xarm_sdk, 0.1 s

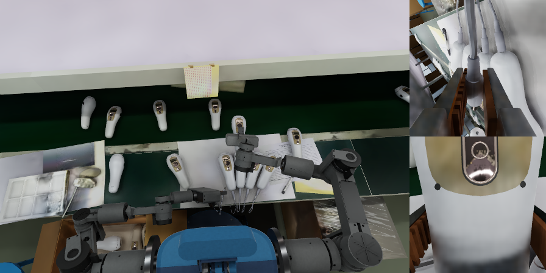R 523 -163 112, 54 -7 -84, -13 -99 -1, 51. L 265 -63 82, 15 -84 -52, 35 53 -77, 9. Camera 22 14 1124, 46 -1 -89, -6 -100 -2
right.set_servo_cartesian([523.1, -163.3, 112.3, -179.5, -33.3, -7.9])
right.set_gripper_position(638)
left.set_servo_cartesian([264.7, -62.6, 82.1, -123.8, 21.8, 176.1])
left.set_gripper_position(117)

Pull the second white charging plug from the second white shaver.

right.set_servo_cartesian([533.4, -163.3, 107.0, -179.5, -32.9, -6.8])
right.set_gripper_position(118)
left.set_servo_cartesian([266.9, -61.6, 81.9, -124.0, 21.6, 176.0])
left.set_gripper_position(0)
